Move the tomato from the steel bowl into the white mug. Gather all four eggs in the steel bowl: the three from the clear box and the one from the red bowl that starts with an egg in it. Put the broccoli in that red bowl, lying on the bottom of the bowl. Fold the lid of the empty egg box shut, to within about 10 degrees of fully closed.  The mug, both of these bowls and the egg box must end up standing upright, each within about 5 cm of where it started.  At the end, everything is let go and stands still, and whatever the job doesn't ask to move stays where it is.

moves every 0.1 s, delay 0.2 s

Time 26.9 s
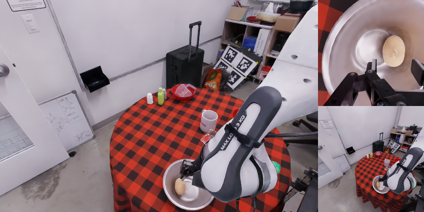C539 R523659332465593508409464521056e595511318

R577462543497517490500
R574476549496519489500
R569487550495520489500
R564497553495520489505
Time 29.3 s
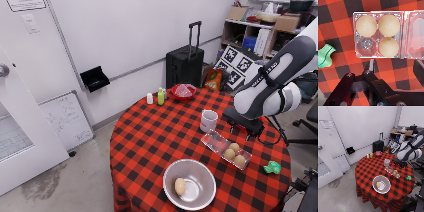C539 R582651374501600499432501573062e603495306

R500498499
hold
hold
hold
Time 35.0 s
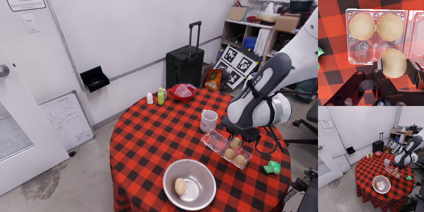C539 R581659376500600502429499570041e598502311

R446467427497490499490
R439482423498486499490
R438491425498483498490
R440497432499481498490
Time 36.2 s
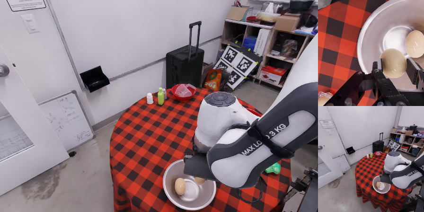C539 R530652329498600499404499528041e590497288

R504536508501495499490
R503526508
R501517505
R501511501
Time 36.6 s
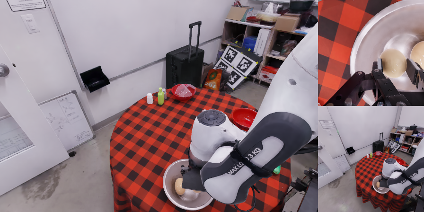C539 R529665329500600500402500521041e582505291

R502507498
R502504497
R501501498
R501499498500500500515
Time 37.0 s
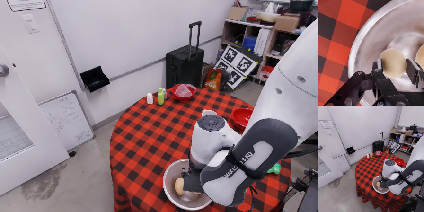C539 R530669329500600500402500520041e580509293

R501497499500500500515
R501497499500500500515
R501497499500500500510
R501497499
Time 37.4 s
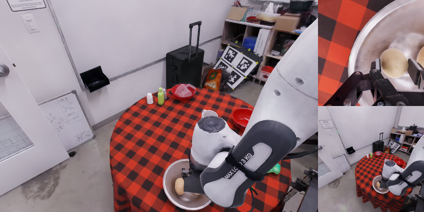C539 R530670329500600500402500520050e579509293

R501497499
R501497499
R501497499
R501497499
R501497499
R501498499
R502499499
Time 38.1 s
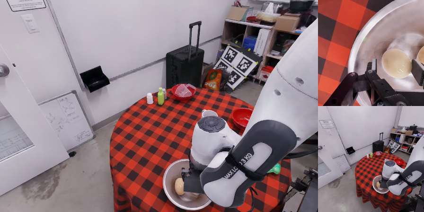C539 R530669329500600500402500520056e579509293

R502499498
R502500498
R502500499
hold
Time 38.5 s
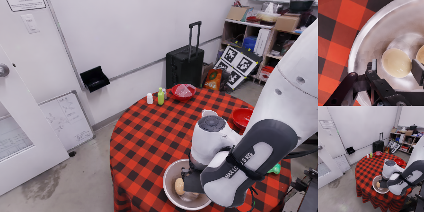C539 R530669329500600500402500520056e580509293

hold
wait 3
R504477498
R509455497
R515437501500497500500
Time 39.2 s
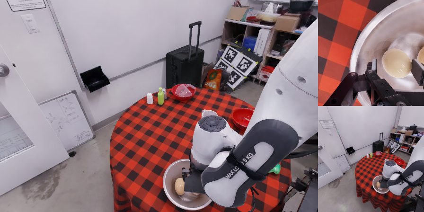C539 R530669329500600500402500520056e581507293

R519427506499494499500
R532435518499488499500
R543447531500482499500
R558466545500475498500
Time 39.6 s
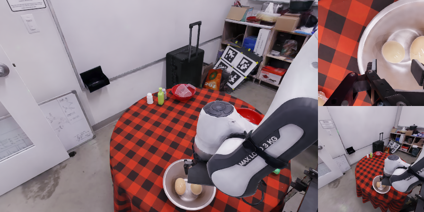C539 R532654330499600500401499516056e589498290

R567480554500469498500
R569492563500463498505
R567499567500459498505
R558504563500457499505
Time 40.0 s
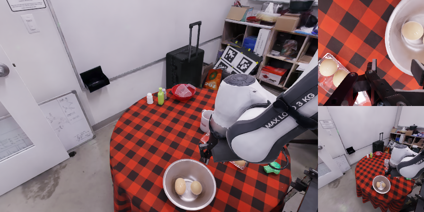C539 R547643342499600500400499492056e602490292

R550508557500456499500
R538513544500461499500
R528517535501466499500
R515522521501475499500
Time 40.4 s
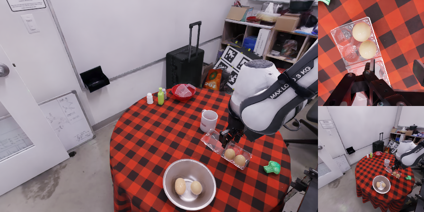C539 R567643359500600499412499452061e609489300

R506525513501483500500
R499521509501490500500
R497515509501494500500
R496510510502497500500
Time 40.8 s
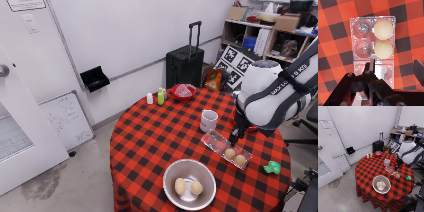C539 R574647363500600499426499433061e611490305

R496506512
R496505512
R497505511
R498505510
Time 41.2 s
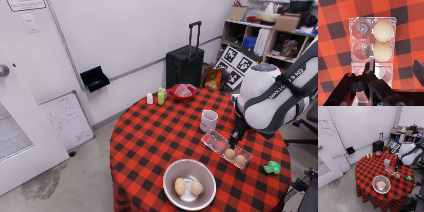C539 R573649363500600499428499431061e610492306

R499505507
R499504504
R499502501
hold
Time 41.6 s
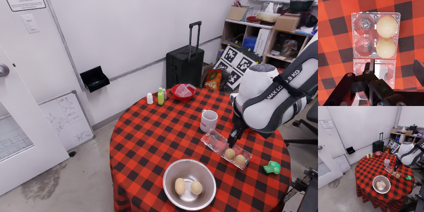C539 R573650365500600500429500430061e609493308

R500498499
R500498499
R500498499
R500498499
R500498499
R500498499
R500498499
R500498499
R500498499
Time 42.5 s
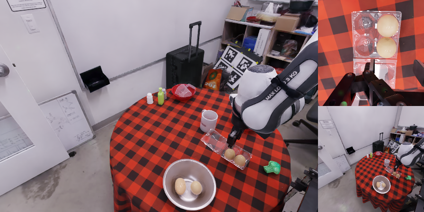C539 R573651366500600500429500430061e609493308

R501498499
R501498499
R501499499
R501499498
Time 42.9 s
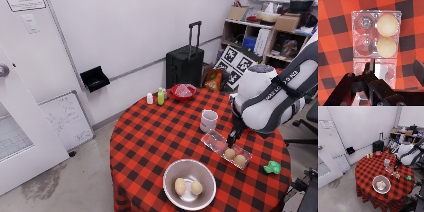C539 R572651366500600500429500430061e609493308

R502500498
R502500498
R501517500
R500534503
R500544504
R500551505
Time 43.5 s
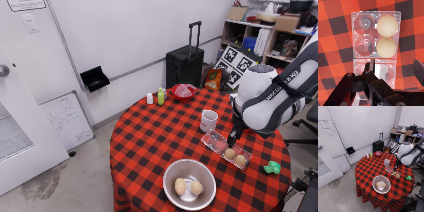C539 R573651366500600500429500430061e608494309

R498547506
R496541508
R495531508
R495525508
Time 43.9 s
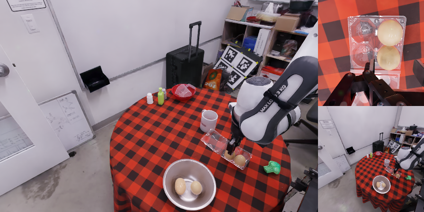C539 R574662365501600500429501430061e604500315

R496520506
R498518503
R498514503
R498512503
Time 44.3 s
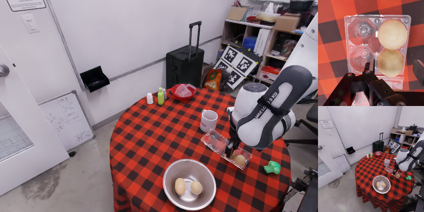C539 R574667365501600500429501430061e602504318

R498510504
R498509505
R498508505500500501460
R498508505500500501460
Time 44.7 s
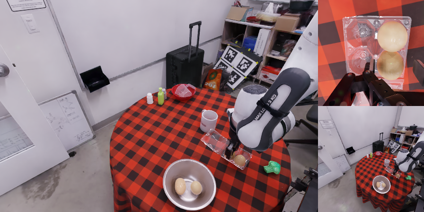C539 R574668364501600500429501430061e602505319

R498508504499500501460
R498507503499499500460
R499504502500499500460
R499504502500499500460
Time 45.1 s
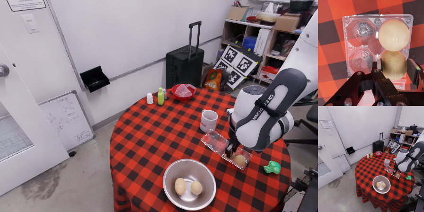C539 R574669365500600500428500430042e601506320

R500504501500500500460
R500504501
R500504501
R500504501
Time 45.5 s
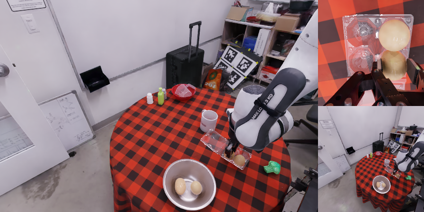C539 R574669365500600500428500430042e602506320

R500504501
R500504501
R500504501
R500504501
R500504501
R500504501
R500504501
R500504501
R500504501
R502496498
R504489495
R504477494
R505466494
R503450491
R502437487
R491434475499497498490
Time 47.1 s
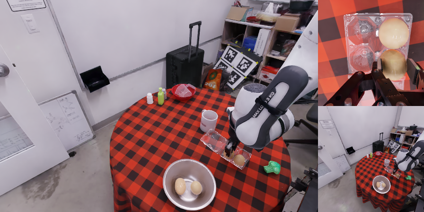C539 R573666366499600501428500430042e603503318

R479436463499494498490
R460451444499489498490
R447466432499485497490
R440481428500480497490
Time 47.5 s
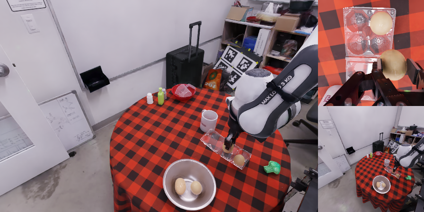C539 R567651363498600501432499427042e606494308

R437491431500477497490
R437497437500475497490
R437501445500474497490
R440508451501474496490
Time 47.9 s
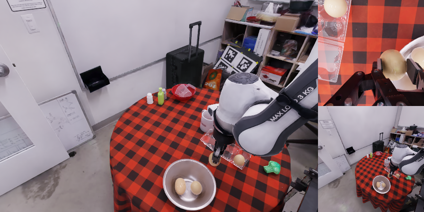C539 R545646343497600500450499414042e604491299

R442515454501473496490
R453525462501476496490
R463533469501478496490
R479540483501483496490
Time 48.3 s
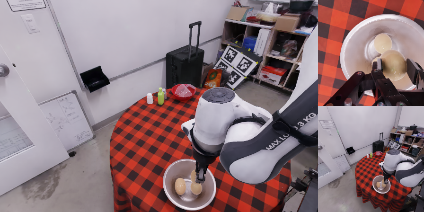C539 R526647326497600499474499403042e596495296

R489544494502486497490
R497540503502490498490
R502535508502493499490
R503526509502495499490
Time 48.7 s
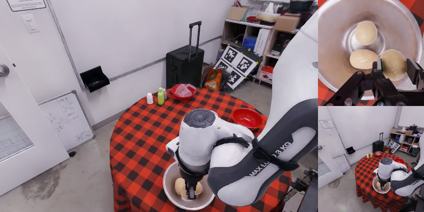C539 R518658319499600498490498400042e587503297

R503518509502496499490
R504512507503497499490
R505508505503498499490
R505504504503498499490
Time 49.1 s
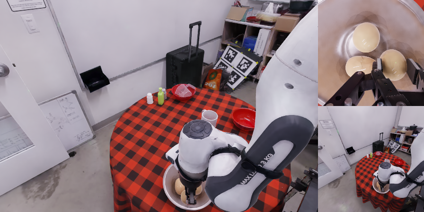C539 R519667320499600498494498400042e582509300

R504501504503498499490
R504499504503498499514
R503498505503498499514
R503498505503498499514
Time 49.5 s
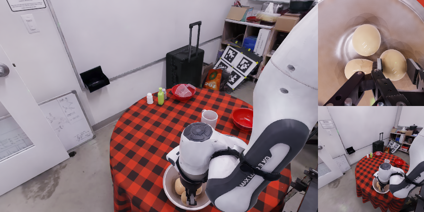C539 R519669320499600498494498400042e581510301

R503498503502499499510
R502497501
R501497499
R501497499
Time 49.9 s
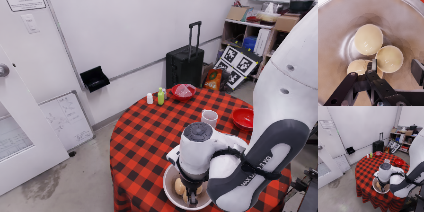C539 R520669321500600499497499400056e581510300

R501497499
R501497499
R502497500
R502498500
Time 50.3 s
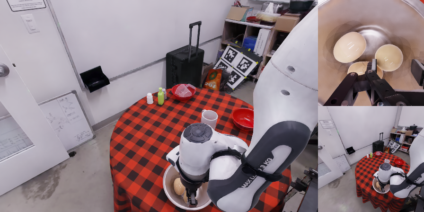C539 R520669321500600500496500400056e581510300

R503499500
R503500499
R503500499
R502500499
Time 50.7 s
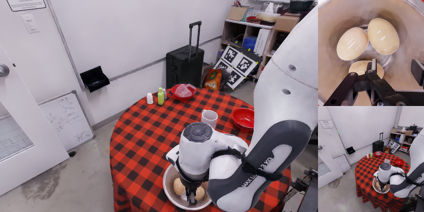C539 R519668321500600500496500400056e581510300

hold
hold
hold
R506477499
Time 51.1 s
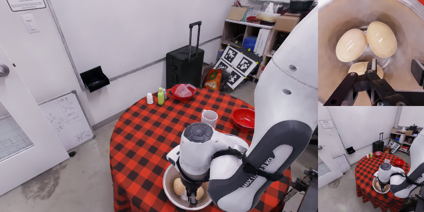C539 R520669321500600500496500400056e582510300

R511455497
R517438502500502500500
R522428505500504501500
R537437515499508501500
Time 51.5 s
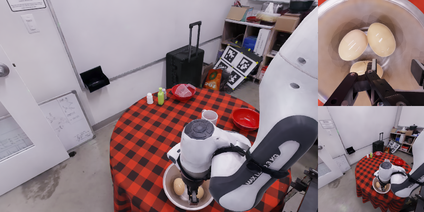C539 R521663321501600500496500400056e585506298

R550451523499511501500
R564469532498516501500
R573482537498519501500
R574492542498523501500
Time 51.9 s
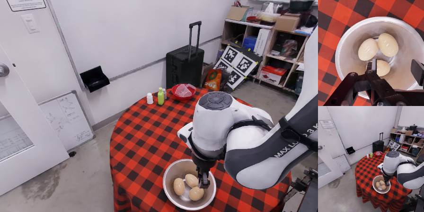C539 R531646327501600502488502401056e598493295

R571497545499524502500
R566500547500526503506
R563502547500526504506
R558505545501526504505
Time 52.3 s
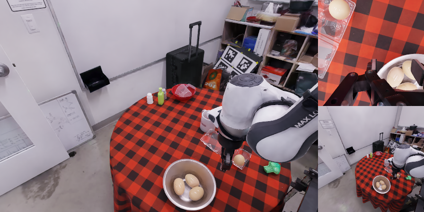C539 R555643340503600500464501407056e609488296

R554506544501525503500
R543510536501522503500
R533513530501519503500
R518517518502514503500
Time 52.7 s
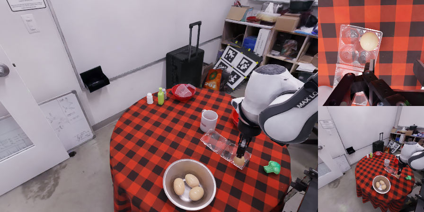C539 R575644352503600499441501420062e615487300

R509521509502509502500
R501519505502505502500
R498515505501503502500
R495510507501502502500
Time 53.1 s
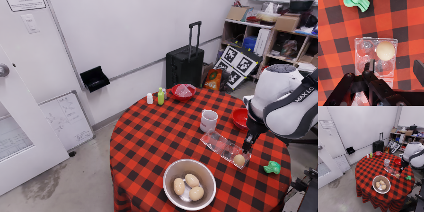C539 R583647356502600499430500428062e616487303

R494506507502502502500
R493505508502501502500
R493505508502501502500
R494505506
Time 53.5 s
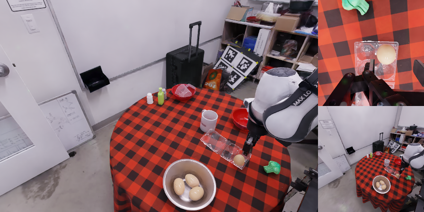C539 R584649355502600499429500429062e615488304

R496504505
R497503504
R499501503
hold
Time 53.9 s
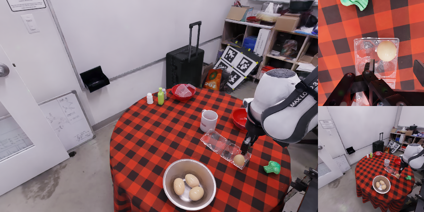C539 R582650357501600500428500430062e614489305

hold
hold
hold
hold
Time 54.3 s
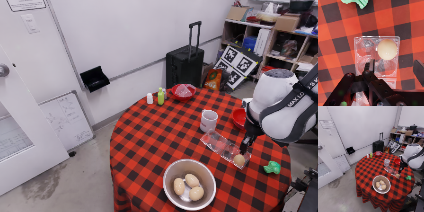C539 R582651357500600500428501430062e613490306

hold
hold
hold
hold
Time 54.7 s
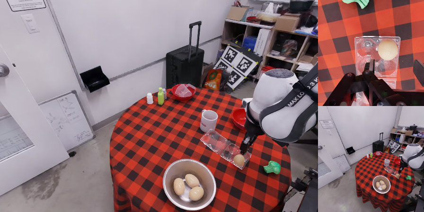C539 R582651358500600500429500430062e613490306

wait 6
R499516501
R497533503
R496544503
R497551505
R497548506
R496542506
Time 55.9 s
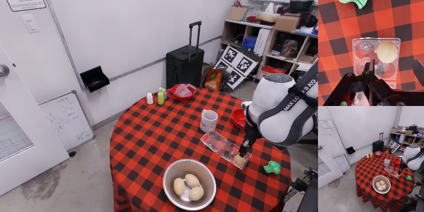C539 R582655357500600500429500430062e611493309

R496533506
R496526506
R498520504
R500517502
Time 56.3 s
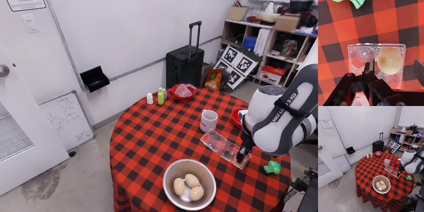C539 R582665357501600500429500430062e606500316

R500514501
R499511501
R498509502
R498508503
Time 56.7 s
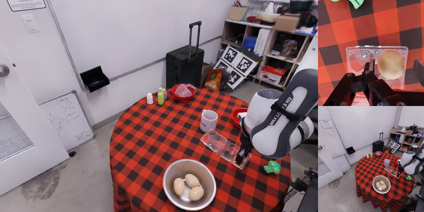C539 R582668357501600500429500430062e605502318

R498508503500500500460
R498508503500500500460
R499507503500500500460
R499506502500500500460
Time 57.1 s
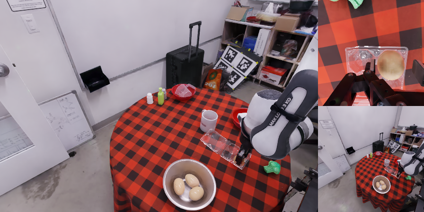C539 R582669357500600500429500430055e605502319

R500504501500500500460
R500504501500500500460
R500504501500500500460
R500504501
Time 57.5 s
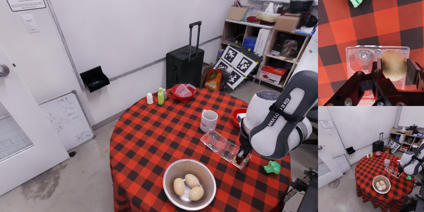C539 R582669357500600500429500430042e605503319

R500504501
R500504501
R500504501
R500504501
R500504501
R500504501
R500504501
R500504501
R500504501
R500504501
R500504501
R502496498
R504488495
R504476494
R505464494
R502446491
R500433487
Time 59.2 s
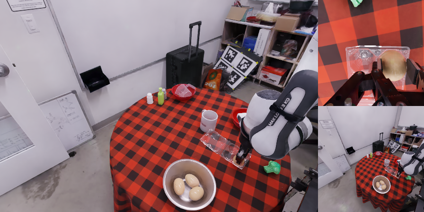C539 R581668357500600500429500430042e606502318

R483432476499503499490
R467436465499507499490
R445453450499513499490
R431469440499518498490
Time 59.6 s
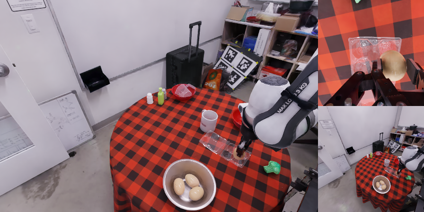C539 R578654357499600500428499430042e610493309

R425484440499524497490
R424494446499527497490
R425499455500530497490
R426504461500532496490
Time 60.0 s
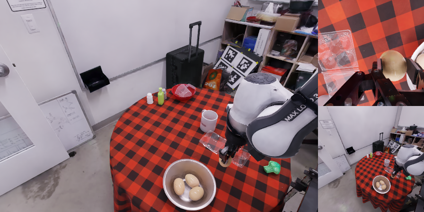C539 R555645341497600500418497444042e607489296

R428509463500532496490
R429513464500532496490
R439521469500529496490
R449528474500526496490
